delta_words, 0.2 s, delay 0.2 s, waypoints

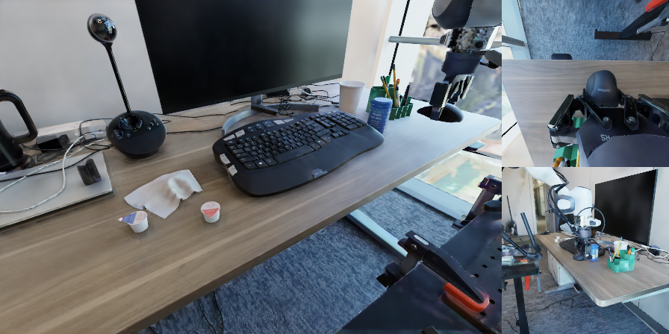R 522 262 657, 0 100 -1, -84 0 -54, 67. Camera 327, -2 53 85, 100 4 0

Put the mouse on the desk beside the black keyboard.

R left 60 up 4 near 45 ccw 19 close 39
